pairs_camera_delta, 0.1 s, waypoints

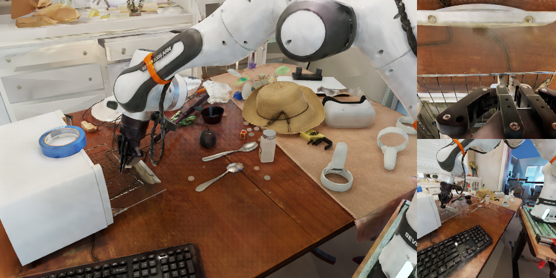R -242 86 989, -29 89 35, 57 45 -69, 12. Camera 694, 0 -83 -55

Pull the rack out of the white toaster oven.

position x=+4 y=-1 z=+1 rotation rx=+0.3 ry=-0.2 rz=-0.5 grip=-1
